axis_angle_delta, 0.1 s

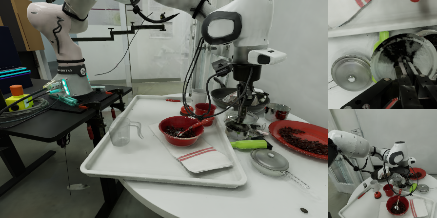R 772 -125 129, 10 1 -100, -5 100 0, 3. Camera 636 -673 362, -22 89 -41, 97 25 0

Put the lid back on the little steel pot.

position: 1.0 5.3 -3.6; rotation: -0.04 -1.00 -0.08 0.9; gripper: 0.0
